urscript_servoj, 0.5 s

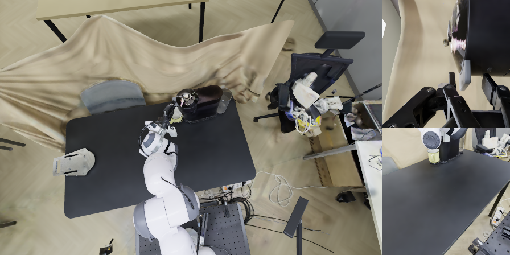R joints 3 34 6 -107 -131 115 59, 790 -38 286, 81 -58 0, -1 -1 -100, 40. Camera 312 -68 1258, 31 -5 -95, -15 -99 0
servoj([0.0515, 0.5992, 0.1128, -1.8739, -2.2838, 2.0066, 1.0299])
rq_move(139)

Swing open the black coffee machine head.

servoj([0.0465, 0.5890, 0.1186, -1.8856, -2.2795, 2.0081, 1.0335])
rq_move(255)
